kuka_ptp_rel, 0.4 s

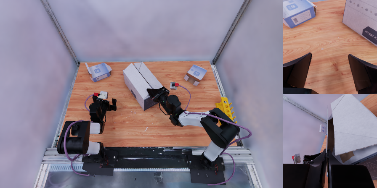R joints 43 99 43 58 11 57, 365 30 189, 85 53 2, 30 -45 -84, 2. L joints 3 80 10 59 9 4, 347 298 83, 97 -11 -20, -12 -99 -4, 87. Camera -146 34 953, 53 5 -85, 6 -100 -2

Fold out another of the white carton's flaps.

R: PTP_REL {A1 -0.06, A2 -0.01, A3 -0.16, A4 0.13, A5 -0.08, A6 0.15}
R: GRIP(0.0)
